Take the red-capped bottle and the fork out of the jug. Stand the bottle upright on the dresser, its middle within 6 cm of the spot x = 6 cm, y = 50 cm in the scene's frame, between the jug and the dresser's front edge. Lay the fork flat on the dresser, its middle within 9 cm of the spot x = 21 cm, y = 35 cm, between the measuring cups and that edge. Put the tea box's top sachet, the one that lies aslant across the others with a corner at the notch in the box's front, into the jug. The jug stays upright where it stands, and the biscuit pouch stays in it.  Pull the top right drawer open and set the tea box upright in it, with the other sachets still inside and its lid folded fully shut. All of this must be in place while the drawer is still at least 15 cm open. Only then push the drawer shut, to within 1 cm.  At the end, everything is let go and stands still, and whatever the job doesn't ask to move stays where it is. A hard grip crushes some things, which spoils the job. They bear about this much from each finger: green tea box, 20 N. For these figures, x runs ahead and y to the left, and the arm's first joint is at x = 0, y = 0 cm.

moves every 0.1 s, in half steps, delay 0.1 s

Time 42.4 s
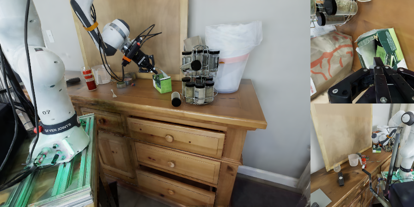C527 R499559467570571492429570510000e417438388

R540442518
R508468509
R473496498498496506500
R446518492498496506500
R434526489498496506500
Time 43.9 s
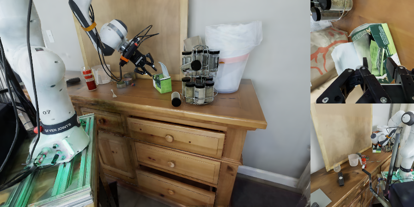C527 R494560469569572494428569509041e416438388

R475496486
R479492487
R481492488
R481490488
R481490488
R483490489
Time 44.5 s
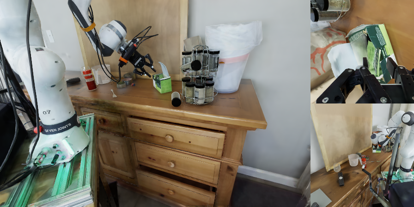C527 R493561469569573494428569509041e416438388

R486492490
R492494491
R497498495
hold
hold
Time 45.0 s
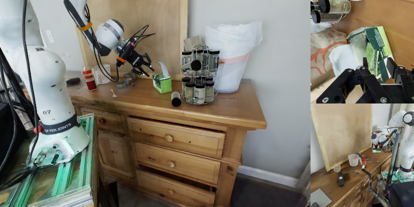C527 R491559467569572494429570509041e414438386

hold
hold
hold
hold
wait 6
R503500503
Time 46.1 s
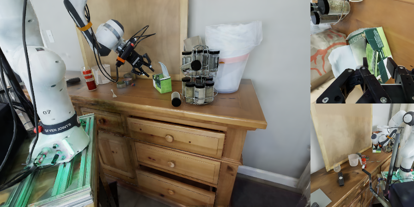C527 R490560467569572494429569509041e414438386

R503498503
R503498503
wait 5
R511512499
R521520498
R527526500
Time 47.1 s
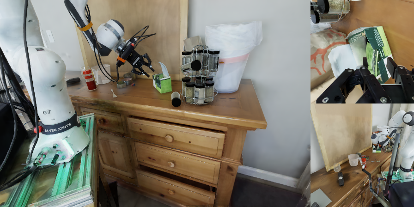C527 R491560467569572493428569509041e414438387

R527522500
R526520504
R524518505
R522518504
R522518504505500497500
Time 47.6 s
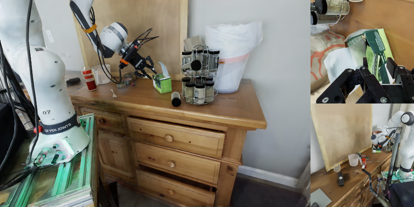C527 R494564467568572491428569508041e417439390

R522518504507500498500
R521518506507500498500
R517514505507500498500
R513512506507500498500
R508508507507498498500
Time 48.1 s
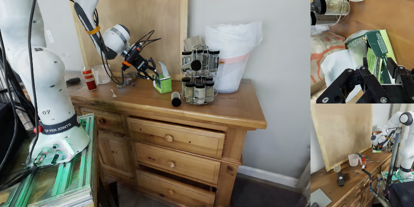C527 R497566466569572490428569507041e420440392

R507504506509498498500
R507502506509498498500
R505502506508498500500
R503504503
hold
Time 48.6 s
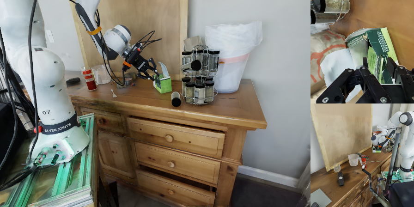C527 R498567467569572492429570509041e420440392

hold
R496502499
R497502497
R497500497
R497500497
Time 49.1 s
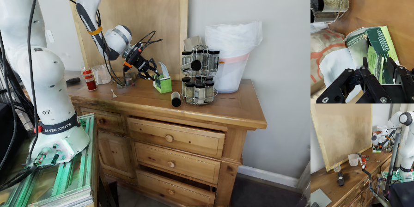C527 R498567468569572494428569509041e421440392

R497500497
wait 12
R500498500501500498460
R499498498500500500460
R498498499500500500462
R500498500498500499471
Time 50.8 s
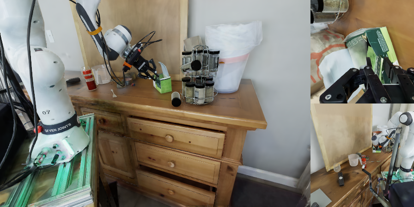C527 R498567467569572494428569509024e421440392

R500500500498500499481
R500500500498500499490
hold
hold
hold
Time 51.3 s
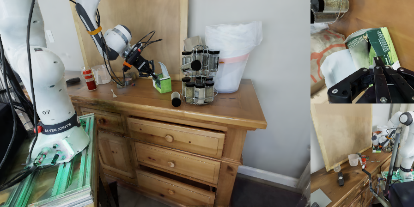C527 R498567467569572494428569509001e420440392

hold
hold
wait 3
R496456499
R494410498
R473388500
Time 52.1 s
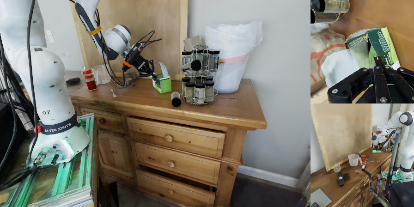C527 R497566467569572493428569509001e419439391

R454378501
R434394497
R424414490
R424428488
R427432486
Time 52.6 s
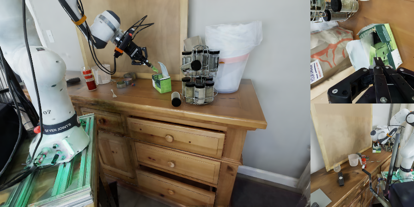C527 R488548469569572493429569509001e408437381

R452452488
R474468488
R493484489
R501494490
R502496494
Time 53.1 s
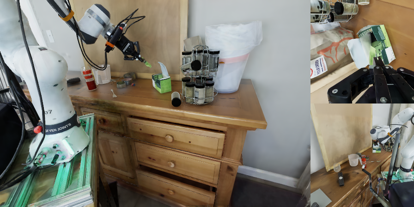C527 R480541468570571493429570508001e402436374

R504494495
R503492497
R505492497
R505494497
R505498497
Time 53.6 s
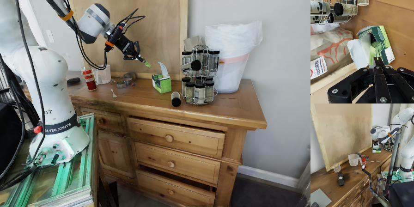C527 R480540468569572493429570509001e401436373

hold
hold
hold
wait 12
R476500518502500507499
R450498533503498511499
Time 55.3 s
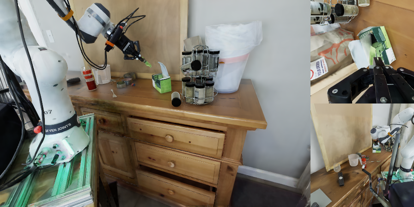C527 R480540467569572493428569509001e401436373

R430496546503496518499
R420488558503496518499
R417486561503496518499
R420484559503496518499
R421488556501496519499
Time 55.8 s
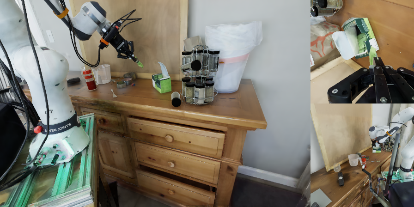C527 R469541474561579497421561510001e401436373

R421490554499496518499
R421490554498498520499
R419492555496498520499
R418494557496498520499
R416496556496498520499
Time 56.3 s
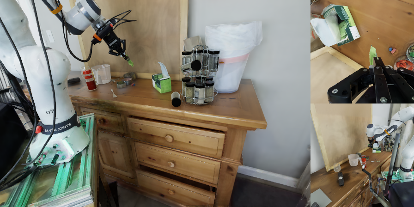C527 R454539483550586503414550509001e401436373

R416496556496498520499
R416496556496498520499
R416496556496498522499
R416496556496498522499
R414496556496496522499
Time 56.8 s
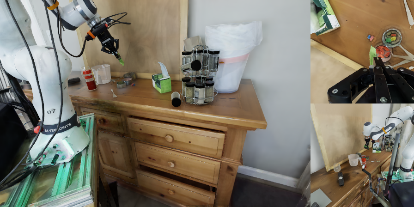C527 R438537494537593506407537508001e402436378

R414496556496496522499
R412496555494496521499
R412496555494496521499
R412496555496496522499
R412498555496496522499
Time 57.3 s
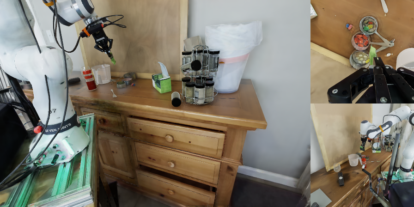C527 R423536504525596509403524505001e403437383

R412498555496496522499
R411498555496496522499
R414498551494496521499
R424498546494496519499
R434500539493496517499
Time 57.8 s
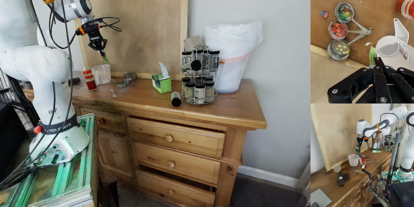C527 R409535512513598512401513503001e405438389

R454500528493498510499
R460500521493498510499
R461500518493498508499
R462500516493498508499
R462500514493498508499
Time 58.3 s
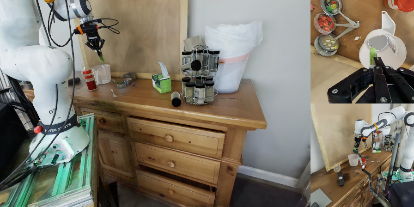C527 R402535518506599513400505502001e406439394

R465500512493498508499
R467502513494498507499
R469502512494498507499
R467502511494498507499
R472502508492498506499
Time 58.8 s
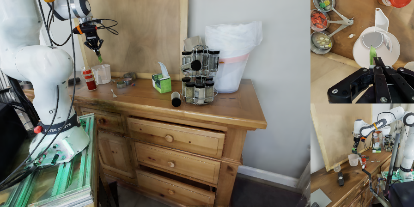C527 R398535520502599513400502501001e406440395

R477502506493500504499
R482502503493500504499
R485502502493500502499
R485500500493500502499
R485500500493500502499
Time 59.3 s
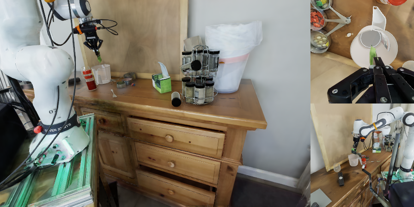C527 R397535521501599513400501501001e407440396

R487500502495500503499
R489502503
R496502501
hold
hold
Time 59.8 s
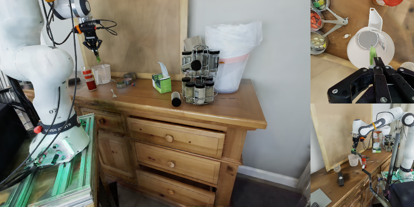C527 R395535521500599511400500500001e407440398

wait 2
R502524501
R502550501
R504576501
R503592503
R505598504
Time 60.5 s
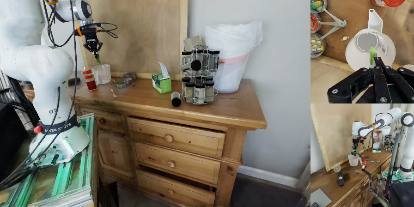C527 R394540521499600509400498501001e408441401

R508596502
R510588503504500495499
R510576503504500495499
R510564503506500495499
R510542503506500493499
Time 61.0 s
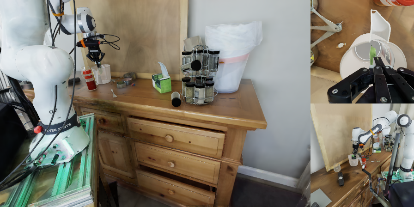C527 R394556521498600507400498501001e410444407

R510536501506500493499
R510530501506500493499
R509528498508500494499
R509528498508500494499
R509528498506500493499
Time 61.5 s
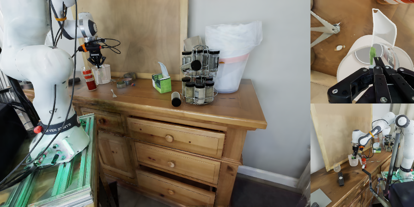C527 R394562522498600507400498501001e411446410

R509528498506500495499
R508528500506500495499
R508524500506500495499
R508518500506498493499
R508512500506498493499
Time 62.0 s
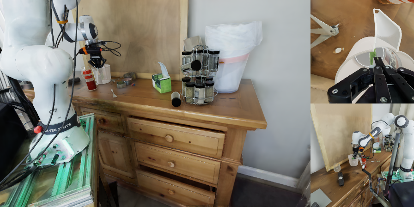C527 R394566522498600507400498501001e412447412

R508508500508500494499
R509506498507500496499
R509506498506500495524
R508504494504500495524
R506500495503500497523
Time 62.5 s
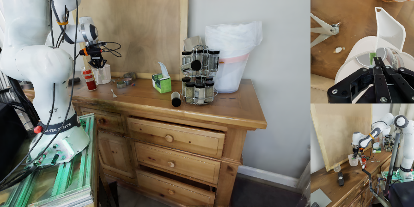C527 R395567522499600509400499501007e412447412

R503498497502500499514
R503494497502500499505
R504494495
R503494497
R501496498
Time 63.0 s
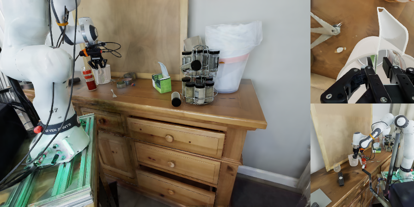C527 R395568522500599510400500501026e412447412

hold
hold
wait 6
R500454500
R500406500
R517376486501502502500
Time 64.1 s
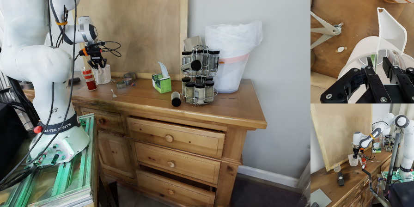C527 R395567522500599511400500501026e411446411

R533362468503502505500
R553400449504502507500
R568442435505502510500
R573482424505504510500
R575500422508504509500
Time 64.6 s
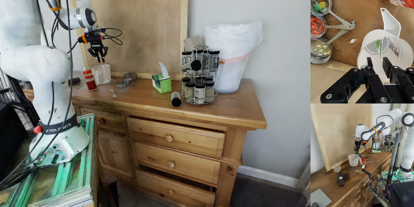C527 R404547518499599516400498506026e408440396

R574502426510504509500
R571498429512504508500
R571496429514504508500
R571494429514504508500
R569496429515502507500
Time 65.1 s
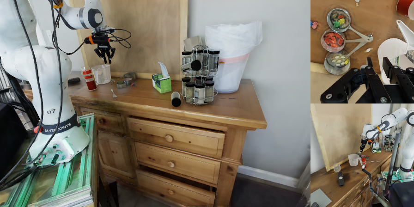C527 R418547506495598521401492512026e405437385

R570498427513502506500
R568500426513504506500
R564500427515504507500
R562504427515504507500
R560506424515502507500
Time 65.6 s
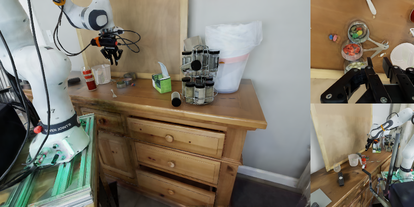C527 R432548494492596528402487516026e403436374

R560506426513502506500
R558508424513502504540
R558508425513502504540
R554510424513502504538
R554512424513502504528
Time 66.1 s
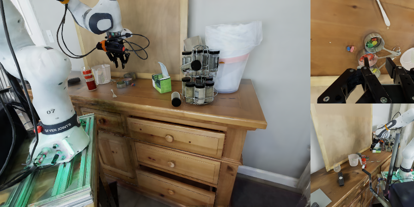C527 R444551480489593535404481520041e402436365

R553512422513502504520
R552512424512502502511
R552514424512502502500
R550514423514502502500
R550514425514502502500
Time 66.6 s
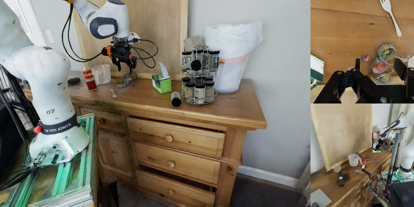C527 R454555465487591540405477522065e401437358

R550514423514504502500
R550514423514504502500
R550514425512502502500
R550514425512502502500
R550514425514502502500
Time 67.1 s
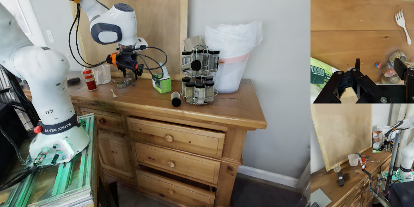C527 R463559452486588545407473525065e401438353

R547514426513502504500
R548512424513502504500
R550512425513502504500
R549512427513502504500e507496512
R551516426513502504500e515494521
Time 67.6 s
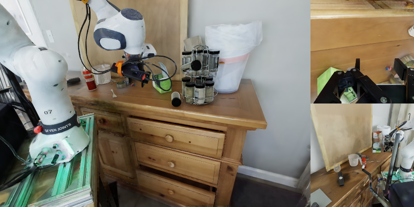C527 R472564435486585551409469527065e402439350

R556520425511502505500
R560522426511502505500
R565524428511502505500
R572526428511502503500
R574528428511502503500
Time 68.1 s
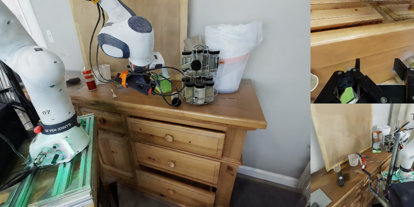C527 R479568421486581557411464529065e406438352

R576534429511504505500
R576540429513504506500
R577544431513504506500
R578556436513506506500
R580564441515506507500
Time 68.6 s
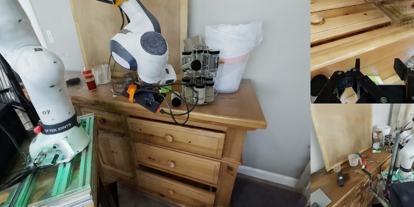C527 R488574409485574565415456531065e418438361

R580572442515506507500
R578584448515508507500
R574594453516508509500
R570600462518508510500
R564608473517506507500
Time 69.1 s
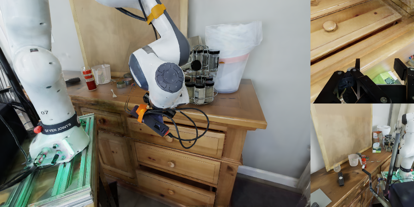C527 R497585400487566574422447533065e441445380

R562612481515504505500
R557612490514502502500
R552612499513500500500
R549610504509498498500
R543602509509498497500
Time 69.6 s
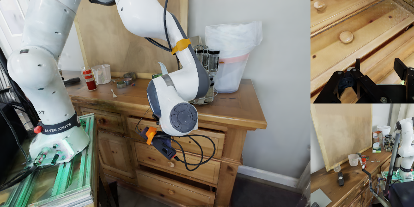C527 R504603396487561578427441534065e463462389

R537578509508498494500e562576494
R534568510508498494500
R534556510509498492500
R534550510509500492500
R531548509509500492500
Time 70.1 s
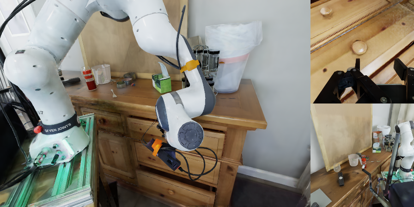C527 R507615396485561578427440533065e472473390

R526544510509500492500
R524538509509500492500
R524534509509500492500
R524532511509500492500
R524530511509502492500
